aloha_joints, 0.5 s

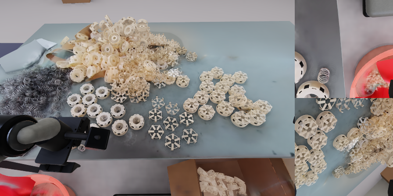R joints 46 64 83 -131 9 -64 -70, 310 -294 306, 53 43 -73, 24 75 61, 75. L joints -56 74 -74 -134 0 42 -56, 321 179 163, -3 -11 -99, -100 8 2, 77. Camera 228 0 538, 57 -1 -82, -2 -100 0
[-0.983, 1.293, -1.292, -2.336, 0.000, 0.741, -0.981, 0.85, 0.797, 1.110, 1.442, -2.281, 0.158, -1.111, -1.221, 0.84]

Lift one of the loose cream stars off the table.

[-0.931, 1.292, -1.203, -2.225, 0.031, 0.496, -0.974, 0.85, 0.725, 0.952, 1.069, -2.172, 0.169, -0.848, -1.044, 0.84]
